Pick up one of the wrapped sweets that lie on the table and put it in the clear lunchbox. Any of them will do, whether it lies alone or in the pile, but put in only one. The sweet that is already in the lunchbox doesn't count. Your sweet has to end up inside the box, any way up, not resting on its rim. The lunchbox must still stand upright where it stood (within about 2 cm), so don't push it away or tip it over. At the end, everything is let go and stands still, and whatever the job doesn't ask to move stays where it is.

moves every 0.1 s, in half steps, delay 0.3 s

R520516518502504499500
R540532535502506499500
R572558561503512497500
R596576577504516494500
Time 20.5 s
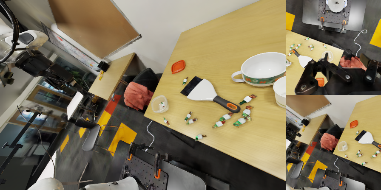C537 R401518310490598481404495526088e373453211

R611590587504518494494
R615592591504518494494
R613592592504518494493
R613590592503518492500
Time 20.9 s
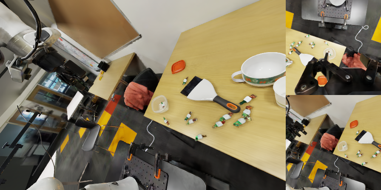C537 R411528319490598484405495532087e376452218

R611592593503518492500
R610594591503518492500
R608598590503520492500
R606600591503520492500
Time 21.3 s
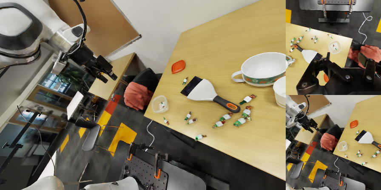C537 R426542331490599488408496539079e382453233

R603604590505520491494
R601606589506520493494
R598610587506520493493
R596612586507522495500
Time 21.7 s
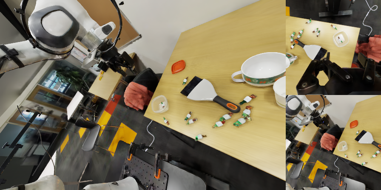C537 R440558342493599490412498547079e390457248

R591616586507522495500
R589620585507522495500
R584626580507522495495
R582630579507522495495
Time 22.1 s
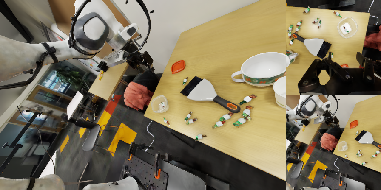C537 R453575353495600493416500554071e397465262

R578634574509522494494
R574638571509522494500
R567642563509522494500
R561646559509520494500
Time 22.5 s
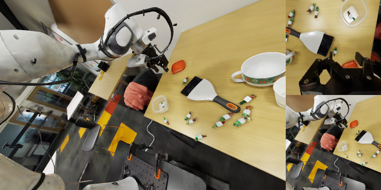C537 R463595362497600496421501561066e405477275

R550634549507516495500
R541622542506510498500
R531594533504508498500
R524570527504506498500
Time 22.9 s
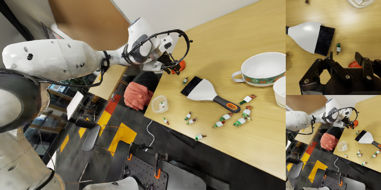C537 R470616368499600498426501568065e410491284

R518536523506506500500
R513514521506504500500
R510498515504504500500
R508494514504504500500
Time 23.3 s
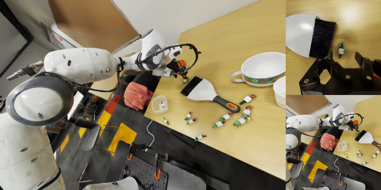C537 R473630370500600498427501569065e413501289

R506494510
R506496509
R505498507
R502500506
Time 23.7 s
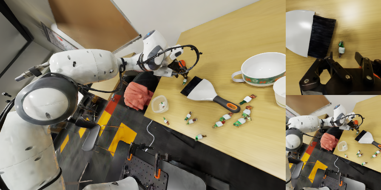C537 R474630371500600499427501569065e414503290

hold
hold
hold
hold
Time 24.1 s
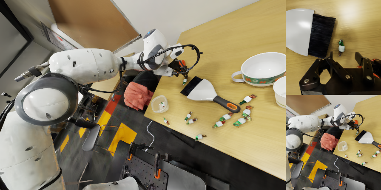C537 R474630372500600500428500570065e414503289

hold
hold
R501516497500496500487
R500534496500490500487
R500548496500486500480
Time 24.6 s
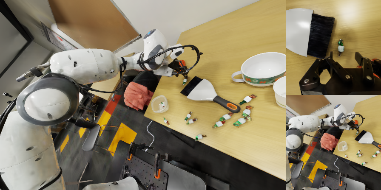C537 R474630372500600500429500570065e415504290

R501552497500484500489
R504540500499486498491
R505530502501488497500
R505522502501490497500
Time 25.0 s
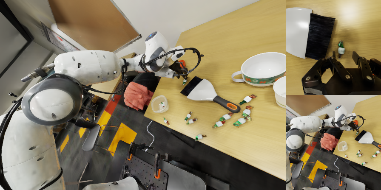C537 R473635371499600500427499568043e415506290

R505514502499492498500
R506512500499492498500
R506510500499492498500
R506510498499492498500
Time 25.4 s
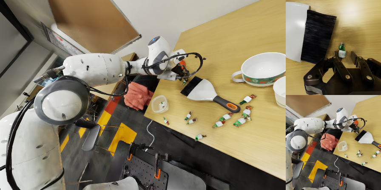C537 R473640372499600500426499567042e416509291

R506510498499492498495
R506510498499492498495
R506510498499492498494
R506510500499492498500
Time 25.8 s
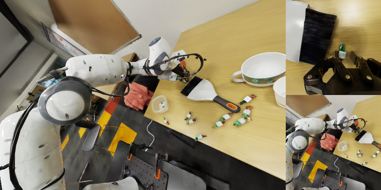C537 R474641372499600500426500567042e416511291

R504510500499492498500
R504512498499492498500
R504512498500492500495
R503512497500492500495
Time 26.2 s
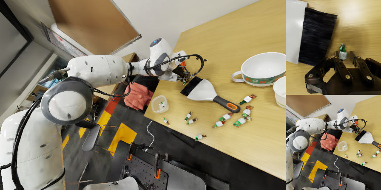C537 R474642372499600500425500567035e416511291

R503514497500494500493
R500514496499494498500
R500514496499494498494
R498516496499492498500
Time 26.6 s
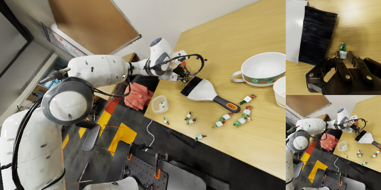C537 R474642372499600501425499567030e416512291

R498516496499494498494
R498516494499494498500
R498516494499494498495
R498516494
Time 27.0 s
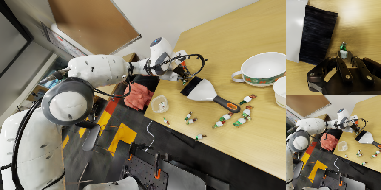C537 R474642372500600501425499566024e417512291

R498518494497494499480
R498518494497494499481
R496518495497494499481
R496518495497494499482
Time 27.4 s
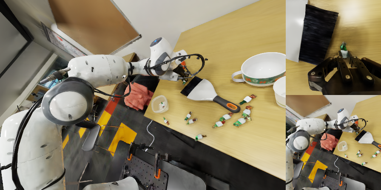C537 R475642372500600501425499566019e417511291

R496518495
R496518495
R496518495
R496518495
R496518495
R496518495
R498488494
R496460495
R489416489
R482374483
R456348460496496500490
R452378451494496502490
R429382427492498501490
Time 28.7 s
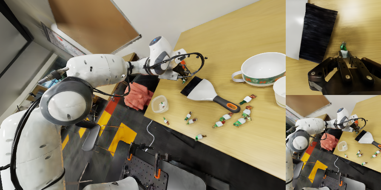C537 R475637375501600503425499566019e416508290

R415410414490498502490
R405426405490498502490
R403436404491500499490
R426450418493500499490
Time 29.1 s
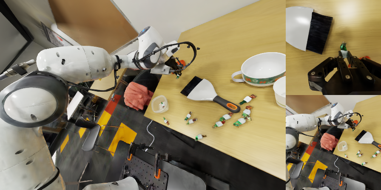C537 R470621372500600504424497565019e412495286

R427462417496502495490
R427470415496502495490
R418476410496502495490
R434476423496502495490
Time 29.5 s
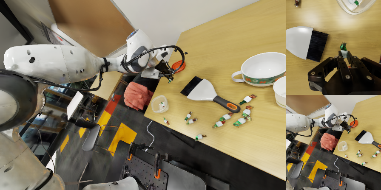C537 R458615365498600502424497564019e406484281

R432476422498502494490
R429480421498502494490
R422482415
R436482427
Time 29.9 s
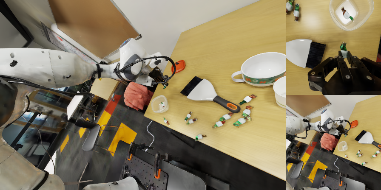C537 R448615358498600501424498565019e402477277

R435488425
R432494424
R426502418
R440500432
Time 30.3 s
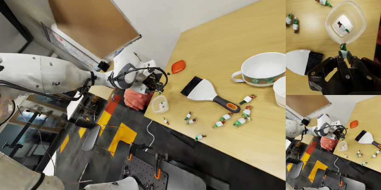C537 R438616351498600501424498565019e398473274

R452520440
R464538450
R471550456
R479564465
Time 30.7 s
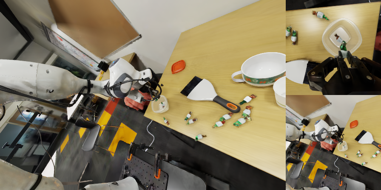C537 R429619344499600500424499565019e395471272

R486574477
R492566486
R495554489
R498530494500504500514
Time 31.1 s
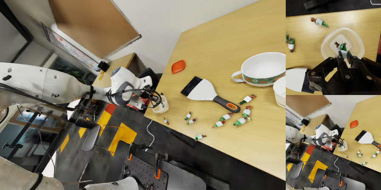C537 R426627340500600500424499565019e395473275

R502512499500504500511
R503500501500504500511
R503494501
R501494497
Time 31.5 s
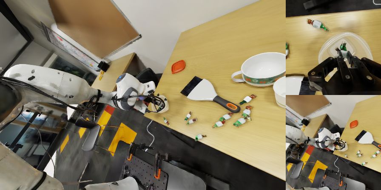C537 R425635338500600500424500564026e396477279

R500496496
R500496494
R500496494
R500496494
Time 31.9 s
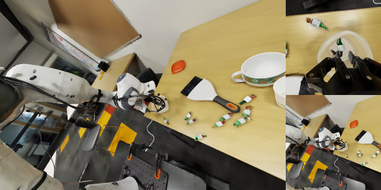C537 R425634339500600500424500565030e396477279

R500496494
R500496494
R500468494
R500440494
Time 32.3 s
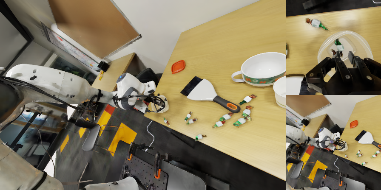C537 R425634339500600500425500566030e396476278

R500396494
R496360491
R493338488498500501526
R491330482497498499526
R489352479497498499540
R490378476497498499540
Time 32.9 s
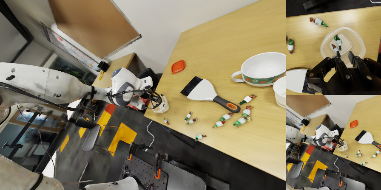C537 R427620341499600501425499567032e394469270

R491426478497498497538
R494464479497498497529
R495490483497498497520
R497500486495498498511
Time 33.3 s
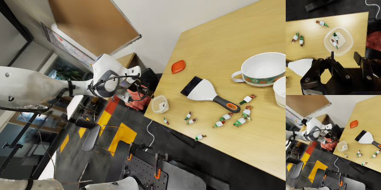C537 R426600341499600502426498567068e390461258

R498500490
R499498492
R498498494
R498498496
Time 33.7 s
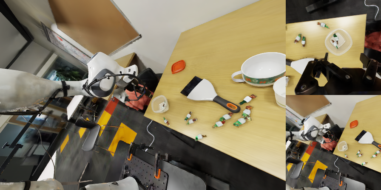C537 R426599339499600501426498567087e389459255

hold
hold
hold
hold
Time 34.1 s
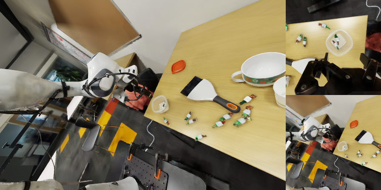C537 R425599339500600500425500566087e389459255

hold
hold
hold
hold
hold
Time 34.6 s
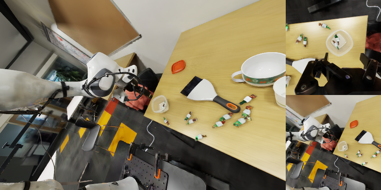C537 R425598338500600500425500566088e388459255

hold
hold
hold
hold
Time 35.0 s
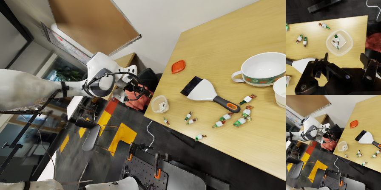C537 R425598338500600500425500566088e388459255

hold
hold
hold
hold
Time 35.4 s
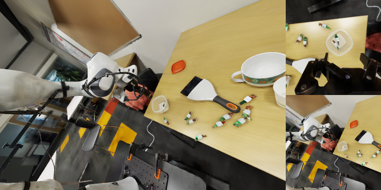C537 R425598338500600500425500566088e388459255

hold
